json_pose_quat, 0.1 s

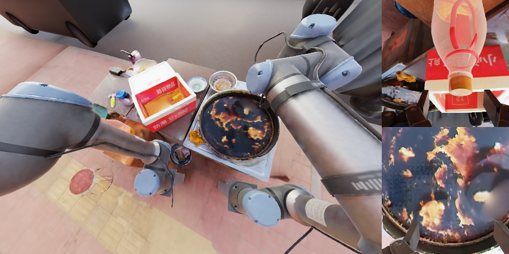R 475 -239 285, 0 0 -100, 100 -2 0, 87. L 245 669 268, 40 -59 -71, 83 56 0, 66. Camera 82 2 767, 38 15 -91, 17 -98 -9
{"right": {"position": [0.475, -0.239, 0.285], "rotation": [0.000, 0.714, 0.700, -0.002], "gripper": 0.087}, "left": {"position": [0.245, 0.669, 0.268], "rotation": [0.338, 0.436, 0.815, -0.178], "gripper": 0.066}}

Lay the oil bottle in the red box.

{"right": {"rotation": [0.001, 0.714, 0.700, -0.002]}, "left": {"position": [0.264, 0.655, 0.244], "rotation": [0.339, 0.436, 0.814, -0.179]}}
